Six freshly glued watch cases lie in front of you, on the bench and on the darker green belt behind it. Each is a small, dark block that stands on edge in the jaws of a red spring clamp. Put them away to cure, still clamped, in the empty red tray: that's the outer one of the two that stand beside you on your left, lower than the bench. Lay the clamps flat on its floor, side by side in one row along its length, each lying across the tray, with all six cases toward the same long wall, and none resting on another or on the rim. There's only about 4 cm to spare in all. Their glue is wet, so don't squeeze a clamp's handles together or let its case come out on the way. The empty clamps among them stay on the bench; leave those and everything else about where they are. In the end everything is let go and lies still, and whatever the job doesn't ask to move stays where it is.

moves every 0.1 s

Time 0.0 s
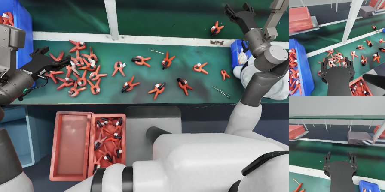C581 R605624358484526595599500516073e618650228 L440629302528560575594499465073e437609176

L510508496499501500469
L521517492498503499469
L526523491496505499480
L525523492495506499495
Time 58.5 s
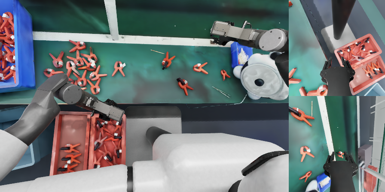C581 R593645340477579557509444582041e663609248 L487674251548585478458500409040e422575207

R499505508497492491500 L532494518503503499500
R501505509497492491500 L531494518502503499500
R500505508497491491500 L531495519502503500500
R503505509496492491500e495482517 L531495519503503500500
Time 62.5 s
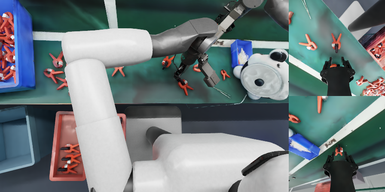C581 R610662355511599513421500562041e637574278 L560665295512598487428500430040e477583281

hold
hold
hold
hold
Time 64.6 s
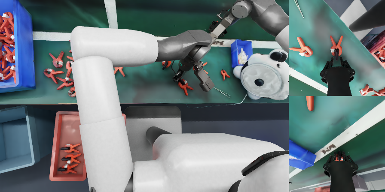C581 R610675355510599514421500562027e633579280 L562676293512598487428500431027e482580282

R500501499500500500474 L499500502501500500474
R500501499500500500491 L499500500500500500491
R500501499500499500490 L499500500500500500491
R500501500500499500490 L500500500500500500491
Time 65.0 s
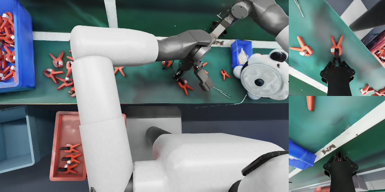C581 R610676355511598514421500561011e633579280 L561676293512599488428500431011e482580282

hold
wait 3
R500493500 L500493500
R500485500 L500485500
R496482496499502499490 L490482496499498498491
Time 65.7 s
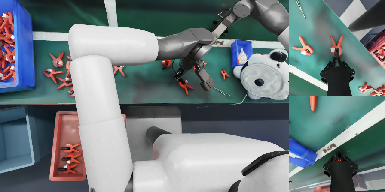C581 R610674355511599514421500561011e634578280 L561674293512599488428500431011e482579282

R491483492499503499490 L479483490498497495491
R486486489499503499490 L471488487498496495491
R485488487499503499490 L470492486498497495491
R484490486498502499490e495485500 L469495485498497496491
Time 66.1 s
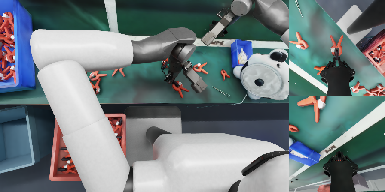C581 R605668350513599510424503565011e634573279 L550668287520597485431503427011e464577276

R484491486498502500490e494484500 L468497485498497496491
R486492488499502499490 L468498485498497496491
R486493487499502499490 L468498485498497496491
R484493486499502500490 L468498485498498497491
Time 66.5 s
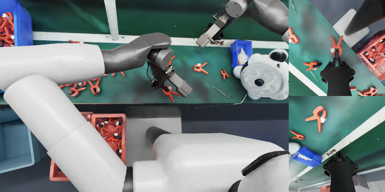C581 R599666344514599508427505568011e632569280 L537667281526595484434505425011e449576266

R483492486499503501490 L468499485499497497491
R484492486499503501490e493485500 L468500485499497497491
R484493486499502500490e491484500 L468500485499497497491
R486493487499502499490 L468501485499497497491
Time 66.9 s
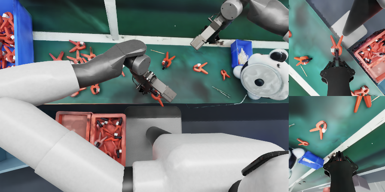C581 R592664338513599505430505571011e630565279 L524667275531594484438507422011e436577252

R485494486498502501490 L469501484498497497491
R484494486498502501490 L469501484498497497491
R483493486499503501490 L469502485499497497491e479508456
R483494485499503501490e493488499 L469503485499497497491e481509454
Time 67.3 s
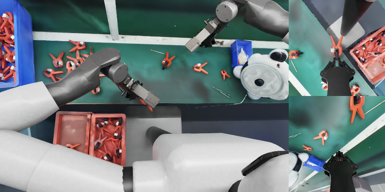C581 R587663333511599503432506574011e629564279 L512668270535592484440509420011e427579238

R483494485499502502490e493487499 L469503484499497497491
R486494487499502501490 L469503485499496498491
R486495487499503501490 L470504484498496498491
R484496486499502501490 L470504484498497498491
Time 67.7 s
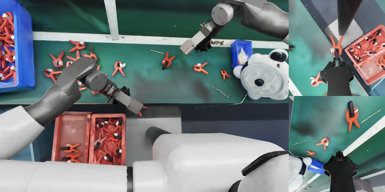C581 R580661326509600500436506577011e627560279 L498669263539590484444510418011e423581218

R482495485499502502490 L469505484499496498491
R482496485499503502490 L469506485499496498491
R483496486500502502490e494491499 L469506484499496499491
R483497485500502502490e493490498 L469506484499496499491
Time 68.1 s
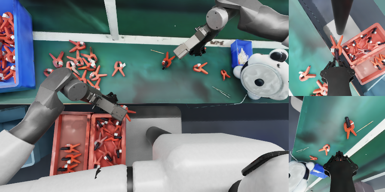C581 R572660320506600499439504579011e626558279 L485671257542590485448510415011e423582202

R486497485500503501490 L470507484499496499491
R486499485499502501490 L469508484499495500491e504491476
R484498485500502502490 L470508484498495500491e504487480
R484499484500502502490 L468509483498496500491
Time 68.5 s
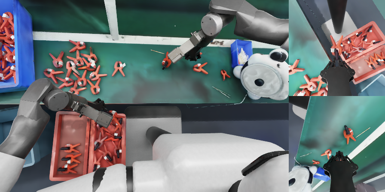C581 R567660315504600498442504581011e624557279 L474674251543589486452510413011e424580192

R484500483500502501490 L469509484499496500491
R485501484500502501490 L470510484499495501491
R485502482500502501490 L471511483499495501491e504486491
R485503482501502500490e492498501 L471511483499495501491e503484495
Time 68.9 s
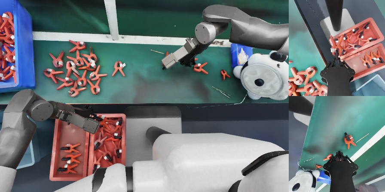C581 R562661308502600499445503584011e623557279 L462678246544589489457510410011e426577186

R485503481501501500490e490498502 L469511481498495501491
R487503483501501499490 L470512482498495502491
R487504483501502499490 L470513483499495502491
R487505482501502499490 L472513483499495502491e501491500
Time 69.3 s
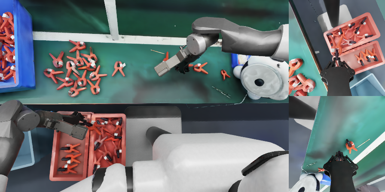C581 R555663301504600501448501586011e619558280 L448683238542590491464507407011e428574183

R488506481501501498490 L472514482499494503491e500490503
R487506482501501498490 L472515481498495503491
R487506481501501498490 L472515482498494503491
R488507482502501498490 L473516482499494504491
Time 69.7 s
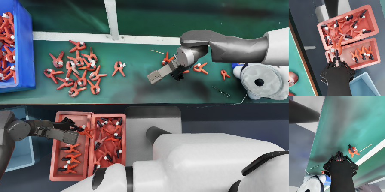C581 R551666294507600503450501587011e614560282 L437689231538592493471504404011e428571184

R488508481502501497490e487513505 L474517482499494504491
R489508481502501497490 L475518482499493504491e497496508
R488508481502501497490 L475518483499494504491e496495511
R489510482502501496490 L475519480498494505491
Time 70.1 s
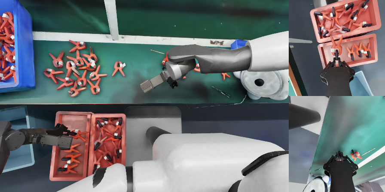C581 R547670287512599507452500588011e608565283 L426697225533594496480503402011e427570186

R490512483502501495490 L476521481499493506491
R494507491501501497490 L487513488499496503491
R497504497 L490511490499496503491
R499504501e496497499 L488513492500495504491
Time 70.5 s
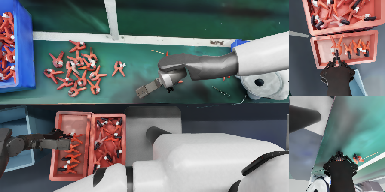C581 R545673283515599508453500588011e603569284 L419702220527596497487501401011e426571188

R500505500e495496499 L487514489500495504491e496499512
R501502503 L493508494500497502491e497498512
R501501502 L495507492498498502491
R500501501 L494509495500497503491
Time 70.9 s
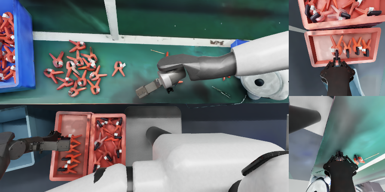C581 R545674283515598508453500588011e601568283 L416706218523597498491501400011e425571191

R500502501 L495509495500497503491
R500502501 L496507495499497502491
R500502501 L497505497500498502491
Re496494499 L497505497
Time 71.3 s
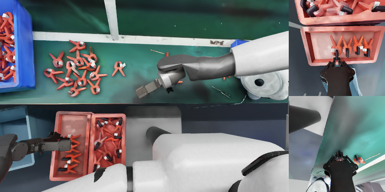C581 R545675283515599507453501588011e601568283 L414709216519598500495501400011e425572192

R500501500e496493498 L499505497500498501491
R500500502 L498505497
L498504497500498501491e498499508
R500500501 L498503498e498498508
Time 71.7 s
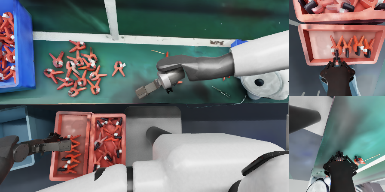C581 R545676283515598508453500588011e600567283 L413710215518598501497501400011e424572193

L500501498
hold
hold
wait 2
L500507500500501501491
